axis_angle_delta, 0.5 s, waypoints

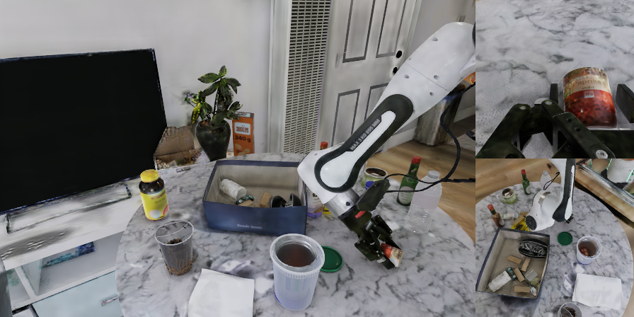R 375 -51 19, -80 -9 -59, -10 99 -1, 63. Camera 262 617 595, 64 -62 -45, -70 -71 -2

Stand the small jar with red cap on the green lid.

position: 0.4 0.1 0.3; rotation: 0.67 0.44 -0.59 0.8; gripper: 6.3
